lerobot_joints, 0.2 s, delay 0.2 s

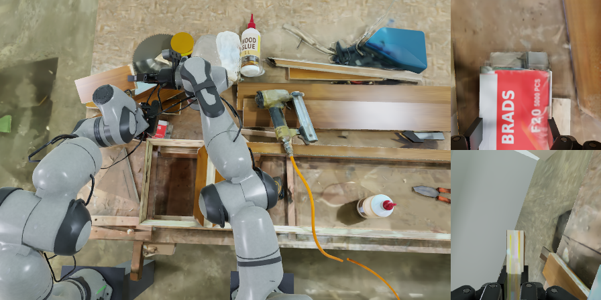R joints 13 74 13 -49 80 118 -50, 750 171 143, 6 98 -19, 32 -20 -93, 16. L joints -23 36 8 -110 -29 145 105, 600 119 18, -3 -21 -98, -99 14 0, 67. Camera 244 -185 1323, 21 1 -98, 3 -100 0
{"right_j1.pos": 12.6, "right_j2.pos": 73.6, "right_j3.pos": 12.8, "right_j4.pos": -48.6, "right_j5.pos": 80.4, "right_j6.pos": 118.2, "right_j7.pos": -49.9, "right_grip.pos": 18, "left_j1.pos": -22.9, "left_j2.pos": 36.2, "left_j3.pos": 8.5, "left_j4.pos": -109.9, "left_j5.pos": -29.2, "left_j6.pos": 144.6, "left_j7.pos": 105.3, "left_grip.pos": 76}

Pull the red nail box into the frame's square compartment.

{"right_j1.pos": 12.6, "right_j2.pos": 73.6, "right_j3.pos": 12.8, "right_j4.pos": -48.6, "right_j5.pos": 80.4, "right_j6.pos": 118.2, "right_j7.pos": -49.9, "right_grip.pos": 0, "left_j1.pos": -23.5, "left_j2.pos": 30.7, "left_j3.pos": 9.6, "left_j4.pos": -111.1, "left_j5.pos": -26.4, "left_j6.pos": 140.6, "left_j7.pos": 102.5, "left_grip.pos": 30}
